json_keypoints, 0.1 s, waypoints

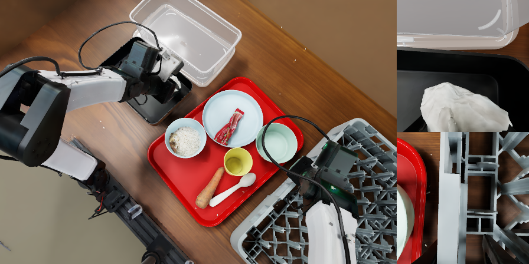R 410 -154 75, 41 0 -91, -1 -100 -1, 31. L 347 300 34, 57 -14 -81, 3 -98 19, 39. Camera 142 4 772, 20 18 -96, 70 -72 1
{"right": {"points": [361.5, -153.7, 184.7, 410.6, -128.1, 75.2, 409.9, -179.3, 74.9]}, "left": {"points": [279.3, 316.9, 130.9, 348.1, 271.0, 39.1, 346.6, 328.8, 28.0]}}

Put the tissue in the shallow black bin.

{"right": {"points": [361.9, -152.3, 185.1, 411.6, -128.2, 75.7, 410.4, -178.2, 75.5]}, "left": {"points": [271.9, 317.4, 121.4, 338.0, 271.0, 28.2, 337.0, 326.7, 17.0]}}
